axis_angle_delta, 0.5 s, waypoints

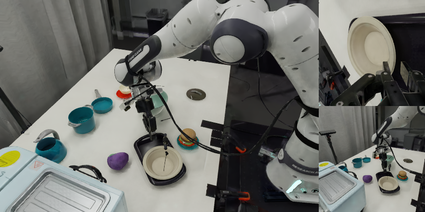R 515 -31 74, -42 55 -72, 46 -56 -69, 24. Camera 327 517 751, 21 -73 -65, -96 -28 0

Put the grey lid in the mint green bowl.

position: -3.1 -21.6 5.0; rotation: -0.59 -0.26 -0.77 31.0; gripper: 3.4
